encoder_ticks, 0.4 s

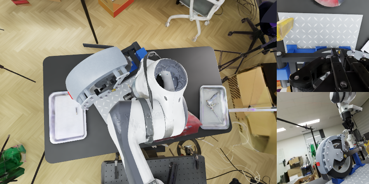R joints 58 -1 -53 -125 8 128 -27, 548 67 334, 7 9 -99, -45 89 5, 13. Camera 461 135 904, 15 -15 -98, -13 -98 13
2708,2042,1444,631,2135,3509,1743,13

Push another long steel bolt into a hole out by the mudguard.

2694,2145,1443,724,2190,3470,1713,0
